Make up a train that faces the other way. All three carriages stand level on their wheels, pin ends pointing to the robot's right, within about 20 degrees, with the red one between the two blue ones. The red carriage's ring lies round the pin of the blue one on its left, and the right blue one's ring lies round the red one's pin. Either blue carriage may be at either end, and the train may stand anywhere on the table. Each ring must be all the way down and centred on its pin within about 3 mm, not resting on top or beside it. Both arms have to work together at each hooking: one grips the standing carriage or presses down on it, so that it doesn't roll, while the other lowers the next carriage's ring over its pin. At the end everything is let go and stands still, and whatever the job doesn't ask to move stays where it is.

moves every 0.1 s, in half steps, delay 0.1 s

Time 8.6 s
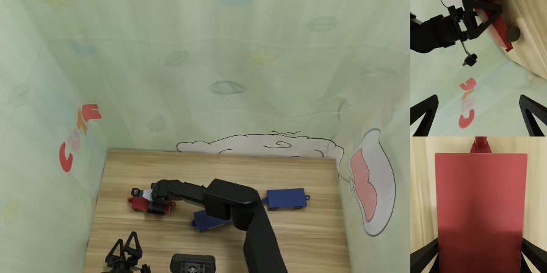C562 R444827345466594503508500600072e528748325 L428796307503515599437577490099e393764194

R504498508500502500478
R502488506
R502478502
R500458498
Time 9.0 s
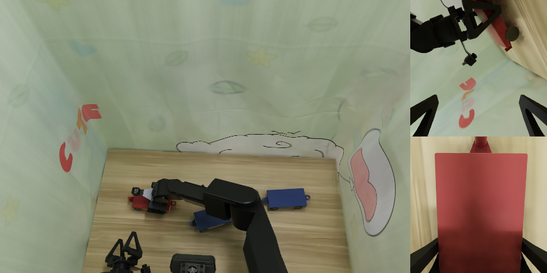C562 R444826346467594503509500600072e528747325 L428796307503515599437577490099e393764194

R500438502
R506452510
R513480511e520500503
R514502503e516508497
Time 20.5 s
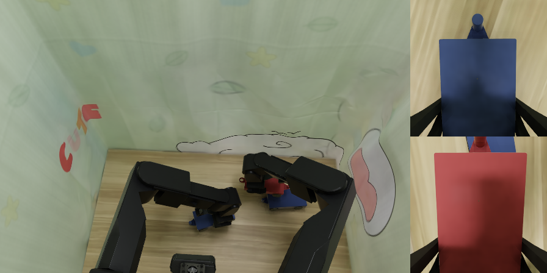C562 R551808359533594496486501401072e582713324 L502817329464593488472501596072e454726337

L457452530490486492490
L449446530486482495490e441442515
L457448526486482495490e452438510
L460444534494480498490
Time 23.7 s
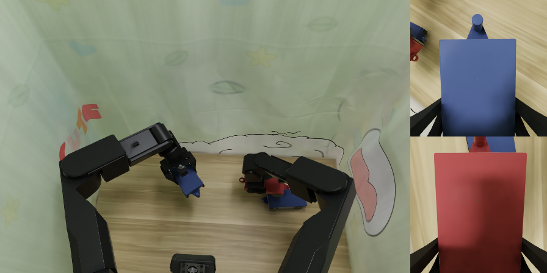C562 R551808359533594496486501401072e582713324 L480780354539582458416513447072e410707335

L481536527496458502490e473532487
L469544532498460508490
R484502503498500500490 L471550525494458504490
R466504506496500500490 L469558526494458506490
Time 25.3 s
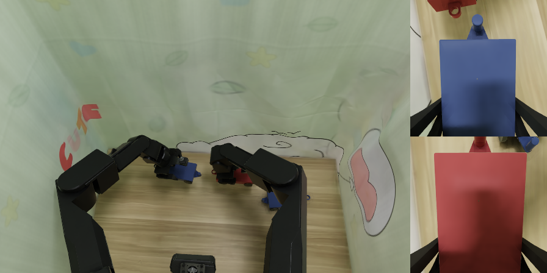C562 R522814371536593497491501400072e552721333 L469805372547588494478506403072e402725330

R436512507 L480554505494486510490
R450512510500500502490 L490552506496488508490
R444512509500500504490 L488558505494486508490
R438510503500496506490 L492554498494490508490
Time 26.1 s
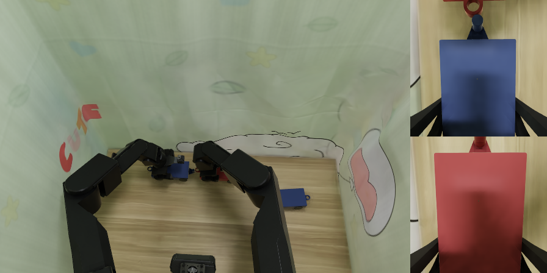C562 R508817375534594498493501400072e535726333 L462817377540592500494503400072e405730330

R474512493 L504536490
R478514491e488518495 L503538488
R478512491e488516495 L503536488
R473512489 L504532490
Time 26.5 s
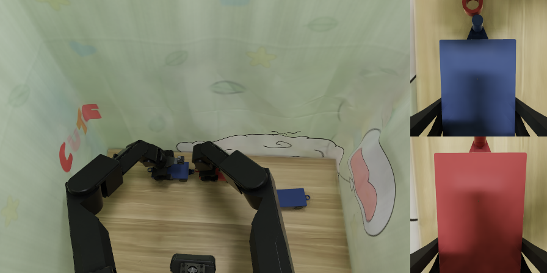C562 R507819375534594498493501400072e533728333 L462820377540592500495503400072e406732330

R476506493 L504526490
R474502495 L504522490
R474502493 L504522490
R476502491 L504522490
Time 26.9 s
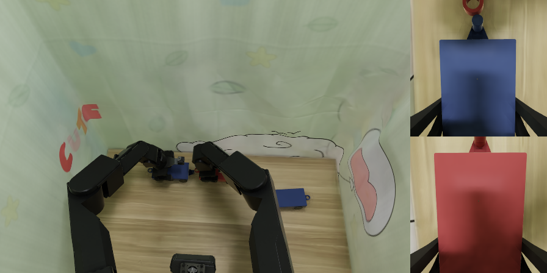C562 R507820375534594498492500400072e533729332 L462821377540592500495503400072e407733330

R476502491 L504522490
R476502491 L504516490
R478502491 L500506496
R488502495
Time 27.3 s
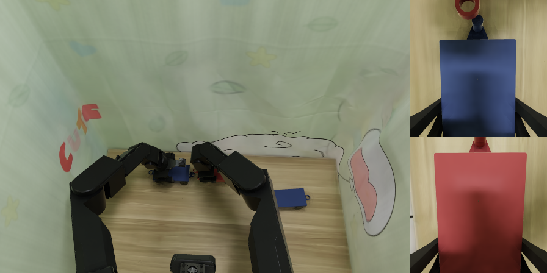C562 R505820375533594498493500400072e532729332 L463824376539592499494501400072e408734330

hold
hold
hold
R500500496
R502500492
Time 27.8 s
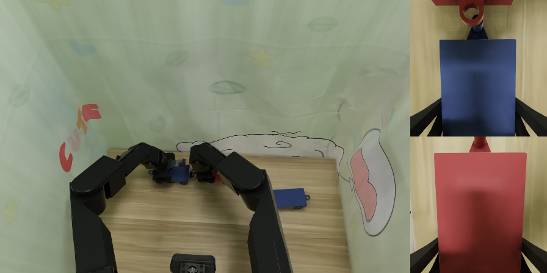C562 R504820374533594498494500400072e531729332 L463824376539592499494501400072e408734330

R504504492
R510504496
R514506501
R514508501
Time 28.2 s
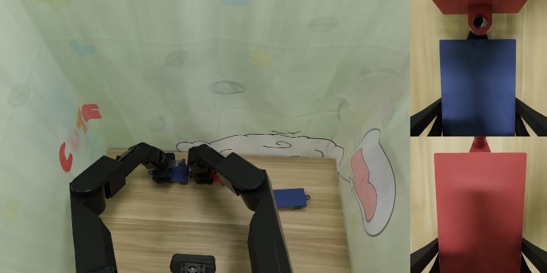C562 R502821373532595499495500400072e531729332 L463824376539592499494501400072e408734330

R514508501
R514508503
R516506505
R516506505
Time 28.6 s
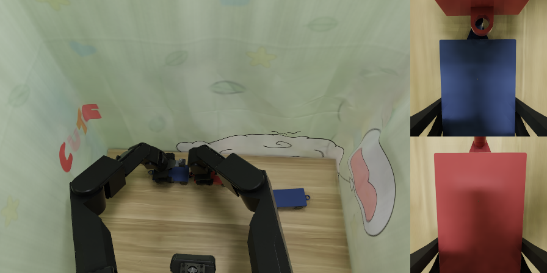C562 R502822373532595498495500400072e531730332 L463824376538592499494501400072e408734330

R516506503
R516506503
R516506501
R518506501
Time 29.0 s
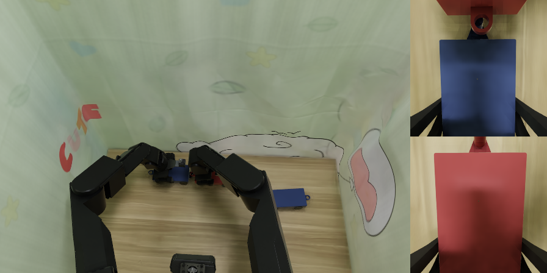C562 R502823373532595498495500400072e531730332 L462824376538592499494501400072e408734330

R516506499
R518508499
R514512501
R512516503
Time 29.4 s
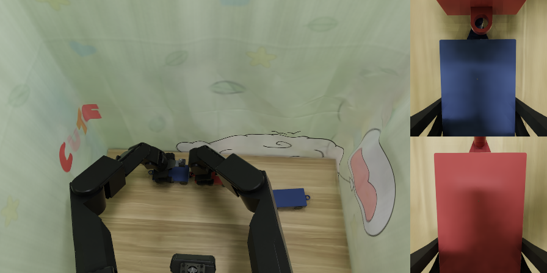C562 R502823373531595498495500400072e531730332 L462824376538592499494501400072e408734330

R514514505
R510508504
R506504500
hold
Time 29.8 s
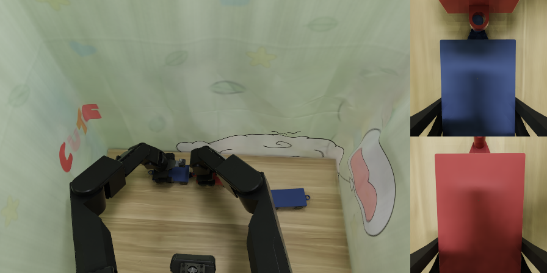C562 R504825373532595498494500400072e530732331 L462824376538592499494501400072e408734330

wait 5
R500508502
R500516502
R500514500500500500528 L500502500500500500528
R500508498500500500528 L500500500500500500528
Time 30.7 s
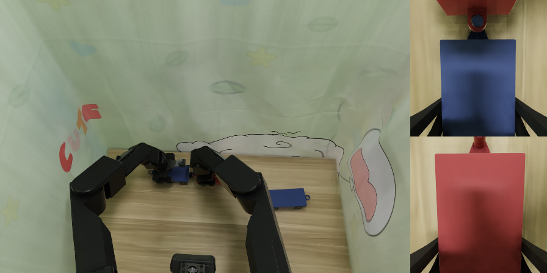C562 R504826373533595499495500400075e529732331 L463824376538592499494501400075e408734330

R502502500500502500523 L500500500500500500523
R500502500500502500505 L500500500500500500505
hold
hold
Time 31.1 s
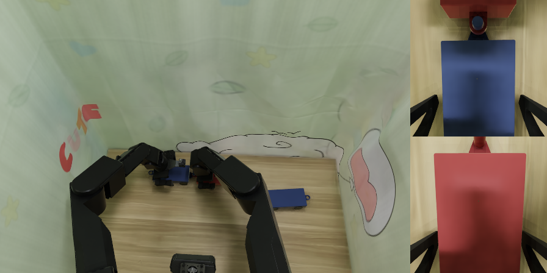C562 R504827373533595499495500400099e528733331 L463824376538592499494501400098e408734330

hold
R498492498 L500490500
R498480498 L500478500
R498458498 L502458498
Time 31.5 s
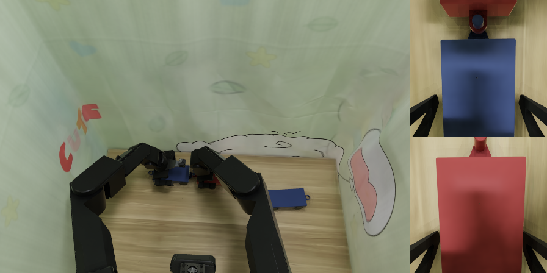C562 R504826373534594498494500400099e529732331 L463824375538593498495501400098e408733330

R502440502 L500440498
R537438514502500500500 L498448508
R559454513 L502468510
R574470498502500498500 L524484497500500500500
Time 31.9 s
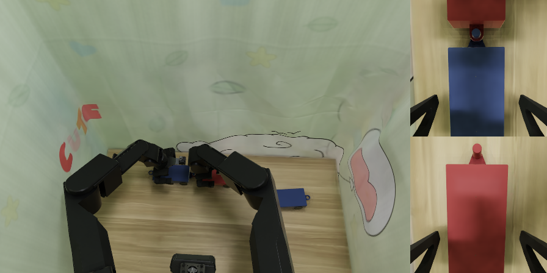C562 R505818373534594499496500400099e535727333 L463817375538593498494500400098e405731330

R580474490502500496500 L540484494500500504500
R582470488502498496500 L552482493
R554478495 L552482493500506498500
R558484489502498496500 L554482495500506500500
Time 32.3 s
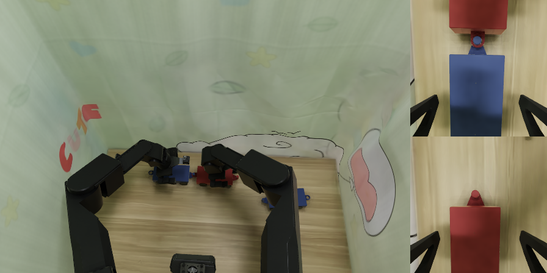C562 R517814371536593499495501400099e549723333 L467816375534594498497499400098e407731330

R567488481502498492500 L554482499502504504500
R587488474502500492500 L562482497502506504500
R569488487502502494500 L552484493502506500500
R559490483500500494500e544476494 L548488494502504502500e522508505
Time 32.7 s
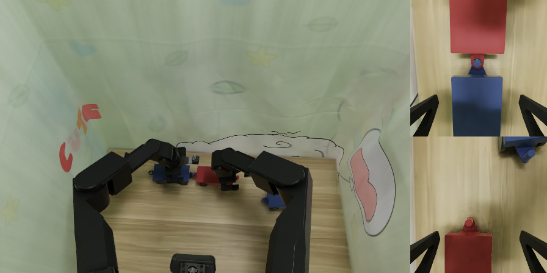C562 R529813367540592501496502400099e559720332 L475815375531595498496499400098e412731332

R561490479502498494500e544476492 L546492494500504506500
R579490472502498492500 L568490493500504500500
R569494483500502494500 L554494493
R561496479500500494500 L542498496500502504500
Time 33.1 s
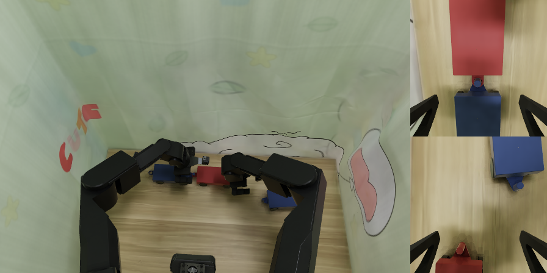C562 R539813363544590501497503400099e566718331 L483813374527596499493501400098e417731334

R561494477500498494500 L536502500500498508500
R580496466498498492500 L556500497500502506500
R569494483502502492500 L544502492
R559494479500500494500 L534504496500500506500
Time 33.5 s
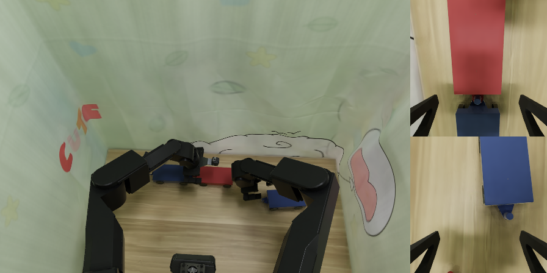C562 R550814358549587502499502400099e574717328 L491813373524597499493501400098e424732335

R563492479500496492500 L530508501500498510500
R577494472498498492500 L546506496498500508500
R567494479500500494500 L544504492
R551492485500498494500 L530504497500502504500
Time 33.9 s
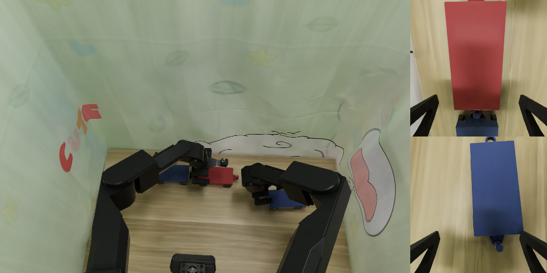C562 R560814355553585502501502400099e579716326 L496814373519598499494500400098e430732336

R539490488498496496500 L514506501500498508500
R543490488500498496500e535498480 L520504501500498506500
R546490490500500496500e537500478 L526502497
R533494488500502498500 L520502497500502504500
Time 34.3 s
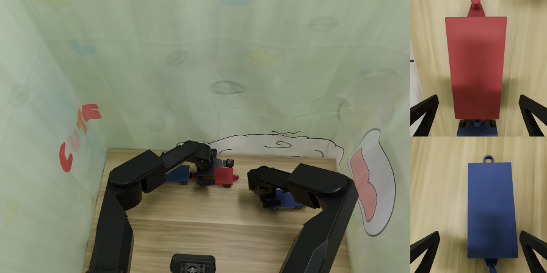C562 R568813353557582504505501400099e584715324 L501814373516599499494500400098e436733336

R524498491 L512504499
R521500487498498498500 L512502499e514508497
R527500485 L512500499e512508497
R527500485 L516498501500498500500
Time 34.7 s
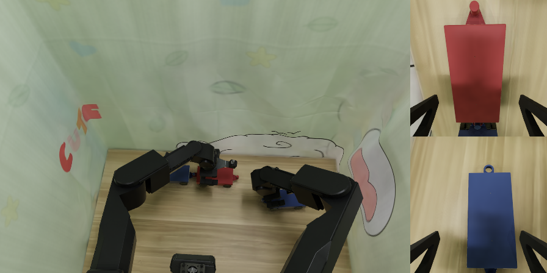C562 R571812353558581505506502400099e586715322 L503814373514599500493501400098e439733336

R529500485498500498500 L516500499
R523498487 L516500497
R515498489 L510500500
R514498491 L506500500
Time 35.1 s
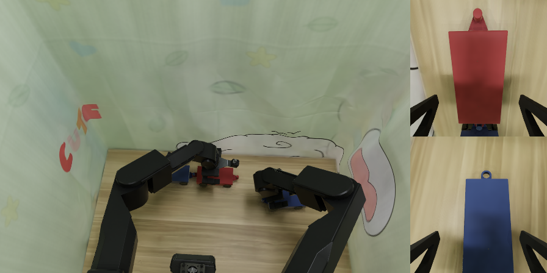C562 R573813352559581505507501400099e587715321 L504813373513599500493501400098e440733336

R514498493 L506500500
R514498493 L508500498
R510498496 L508498498
R504498498 L506500498
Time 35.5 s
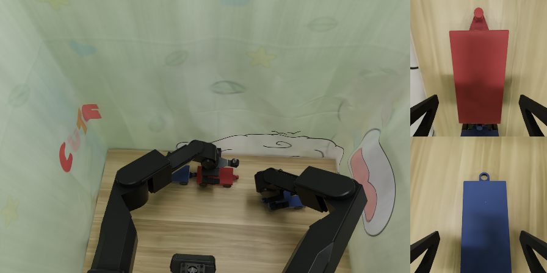C562 R574813351559581504507501400099e588715321 L505814374513599500493501400098e441733336

L504500500
hold
hold
hold
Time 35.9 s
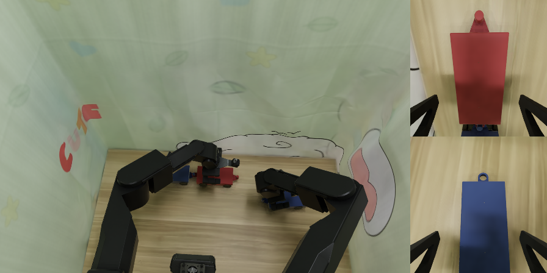C562 R575813351559581504507501400099e589715321 L505813374513599501494501400098e442733336

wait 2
R502522492 L504522498498500502500
R501544482 L508544498498498502500
R501556480 L502552498
R499556488 L492546496
R498538506 L482536503500498506500
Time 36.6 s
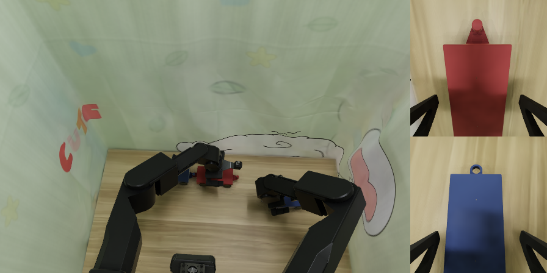C562 R576820347558581504507500400099e588719320 L508820373514599499494500400098e446736335

R489530513 L486530505
R484520509 L492524500
R486514505 L492516498
R488510507 L490510500
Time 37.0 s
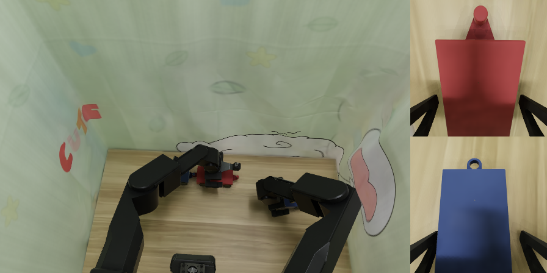C562 R577825347559581504506500400099e587723321 L507824373514599499496500400098e449737335

R486508509 L490508502
R486508507500498500460 L490508500500502504460
R484506507500498500460 L494506498500502504460
R484506507500498500465 L494506500502502504465
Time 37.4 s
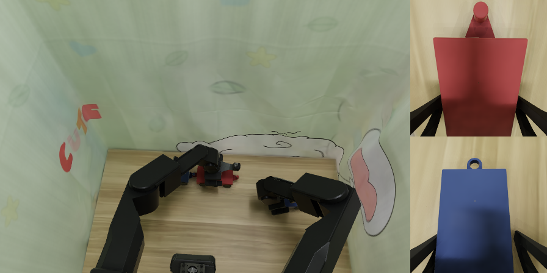C562 R577825348559581504506500400078e587723321 L507825373513599499496499400078e449738334

R484506505500498500478 L496504500502502502478
R484506505500498500478 L494504500500502502478
R488506503500498500478 L492504500500502502478
R494494500 L492504500
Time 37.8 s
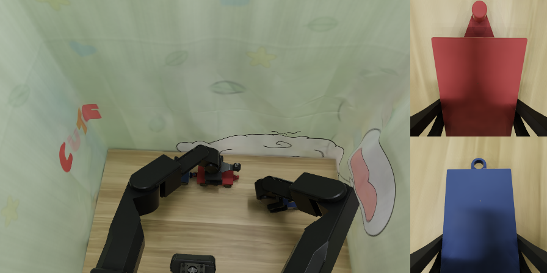C562 R576825348559581504507500400072e586723321 L507825373513599499495500400072e450737334

R496484500 L492504500
R496472500 L494504500
R496468498 L494504500
R500464506 L494502500
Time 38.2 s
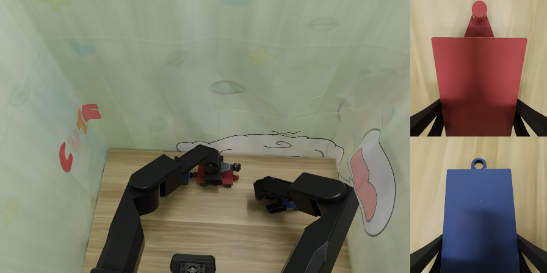C562 R574824347559581504507499400072e586723321 L507825373513599499494500400072e450737334

R508466506 L494504500
R512472501 L494502500
R510474500 L494502500
R508476502 L494504500
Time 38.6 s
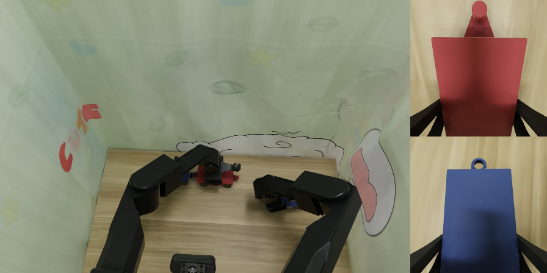C562 R574821348559581504508499400072e587720321 L507825373513599499494500400072e450737334

R506480504500510504490 L494502500
R506482504496516508490 L494502500
R509482512494526510490 L494502500
R513482517495536512490 L494504500
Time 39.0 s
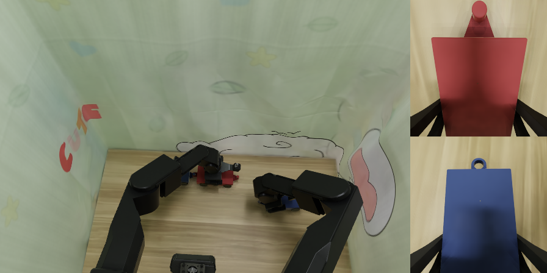C562 R572820346555583496502494400072e587719321 L507825373513599499494500400072e450737334

R515482523502522506490e515496489 L494504500
R517484519504508500490e516498491 L494504500
R512490505 L494502500
R516494501 L494504500
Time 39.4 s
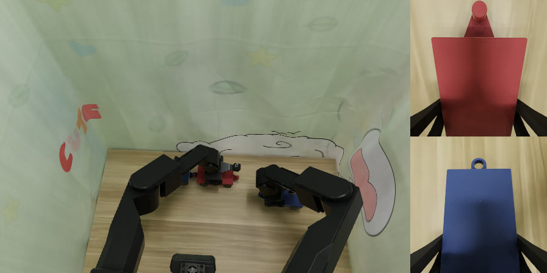C562 R572817349551585490491493401072e588719321 L507825373513599499494500400072e450737334

R514494501 L494504500
R514494501 L494504500
R512496501 L494504500
R506496500 L494502500
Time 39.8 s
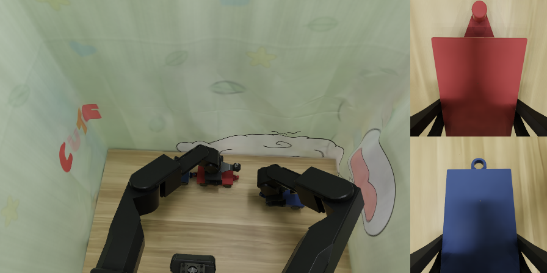C562 R573817349551585489490493401072e588719320 L507825373513599499494500400072e450737334

L494504500
L494504500
L494504500
L494502500
L494502500
R498498502496516506490 L494504500
R494498502493530512490 L494502500
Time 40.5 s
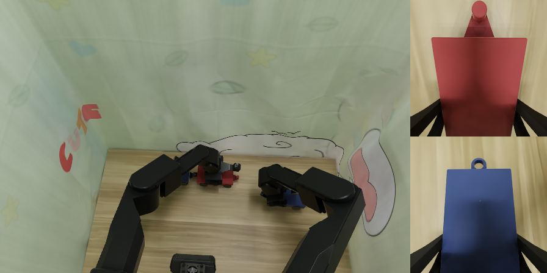C562 R573817348549586486487492401072e589719320 L507825373513599499494500400072e450737334

R503496514496534508490 L494504500
R503498512494534508490 L494502500
R500502508494534508490 L494502500
R500502508494536506490 L494504500
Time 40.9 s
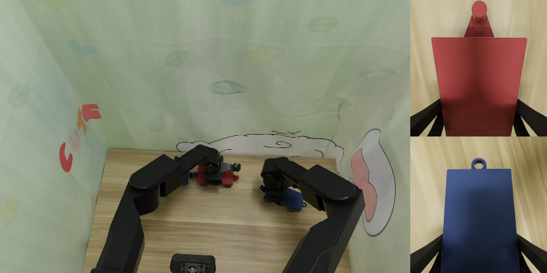C562 R572815349536589471465484408072e590719320 L507825373513599499494500400072e450737334

R496500508496536506490 L494502500
R496502508496536506490 L494502500
R496500506496536506490 L494502500
R502502506496536504490e494498504 L496502500
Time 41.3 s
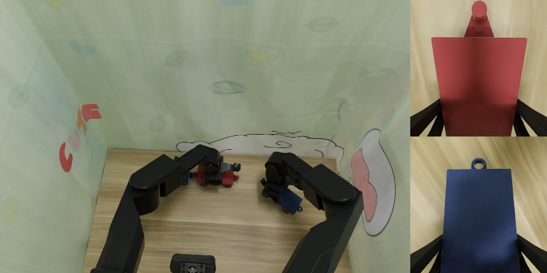C562 R570815350521589460443478421072e590721319 L507825373513599499494500400072e450737334

R502502504496536504490e494494504 L494504500
R510502506496534498490 L494504500
R499492514498536502490 L494502500
R499494512498536500490 L494504500
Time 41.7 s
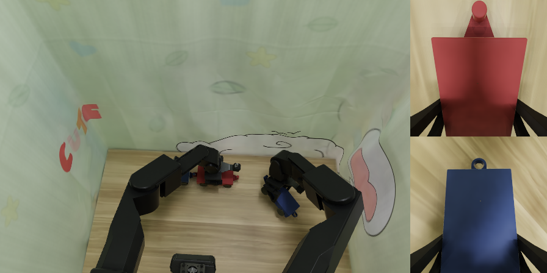C562 R568815349505588452425472440072e590721319 L507825373513599499494500400072e450737334

R500498508498538500490 L496504500
R500498506498538502490 L494502500
R500502502496536502490e502496498 L494504500
R498504502496536500490e500496500 L494504500
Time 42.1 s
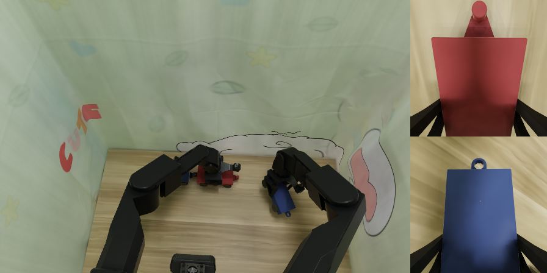C562 R566814351489587451412469465072e592721318 L507825373513599499494500400072e450737334

R504504504494534496490 L494504500
R494494510496536502490 L494504500
R498498510498536498490 L494504500
R498498508498536498490 L494504500
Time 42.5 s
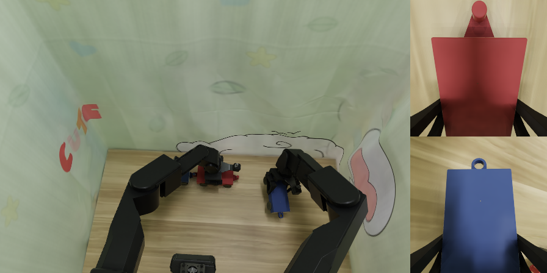C562 R566814352476585452406468491072e593721317 L507825373513599499494500400072e450737334

R494498504496534500490 L494502500
R488500503496534502490 L494502500
R486504501494534502490 L494502500
R488504499494532502490e502498498 L494504500
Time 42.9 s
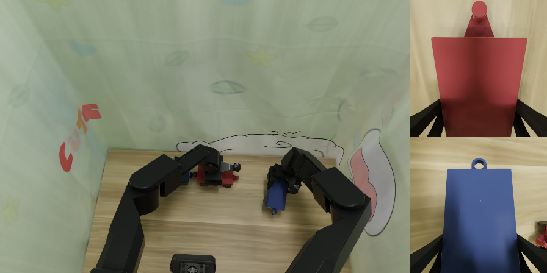C562 R565813354463584459407469519072e595721315 L507825373513599499494500400072e450737334

R488504503494534500490e502496500 L494502500
R496504498492532496490 L494502500
R492496506494534500490 L494504500
R490498506494534500490 L494504500
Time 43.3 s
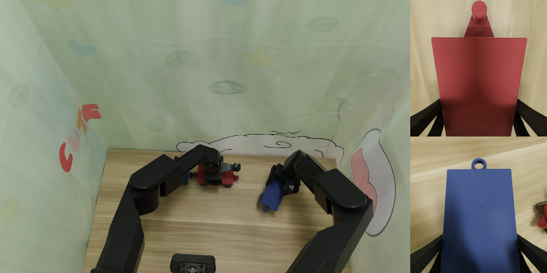C562 R563813355453581466416470545072e596721314 L507825373513599499494500400072e450737334

R486500509494532500490 L494502500
R484502505492532502490 L494502500
R486506505492534500490 L494504500
R490504506492534500490 L494502500
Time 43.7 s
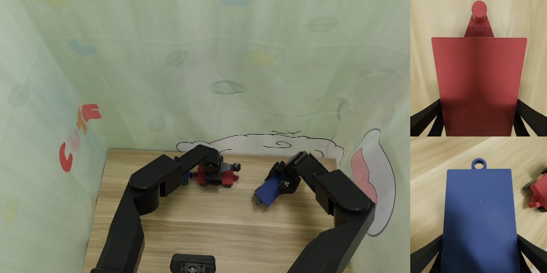C562 R562812358445580475429472565072e598721313 L507825373513599499494500400072e450737334

R488502507492532500490 L494502500
R486504509492534500490 L494504500
R487504511492534500490 L494504500
R489506513492534500490 L494502500
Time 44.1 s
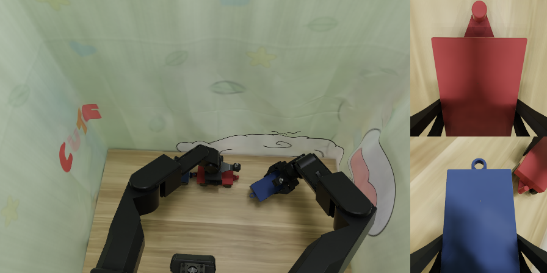C562 R559813360440579487452477585072e599724311 L507825373513599499494500400072e450737334

R489506517492534500490 L494504500
R493508518490534498490 L494504500
R491510522488534499490 L494502500
R483512525488534499490 L494504500
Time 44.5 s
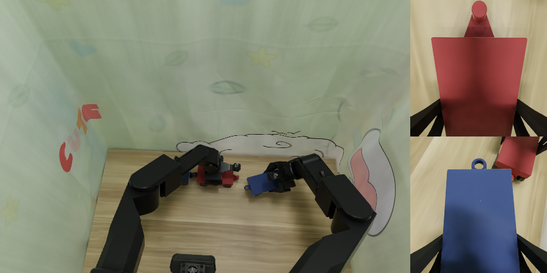C562 R557813363438578497476484596072e600727310 L507825373513599499494500400072e450737334

R475514529486530497490 L494502500
R463514528486522499490 L494502500
R463510528490516500490 L494502500
R473510519492512500490 L494502500
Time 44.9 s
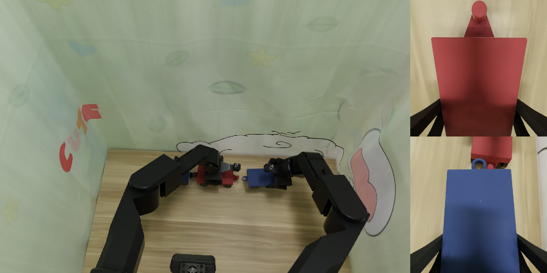C562 R557814368440580503496493600072e598730310 L507825373513599499494500400072e450737334

R483514515492510496490 L494502500
R479512513492508498490 L494502500
R472508509 L494504500
R474514505 L494502500
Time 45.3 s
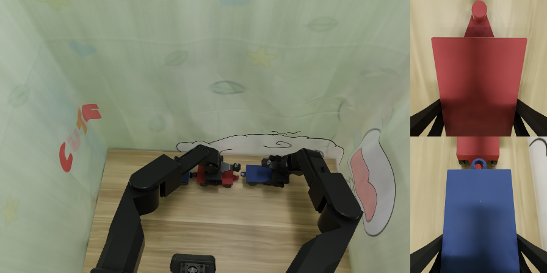C562 R555815371441581504506499600072e595732312 L507825373513599499494500400072e450737334

R480520499 L494502500
R482522497 L494502500
R480518497 L494502500
R480512499 L494502500
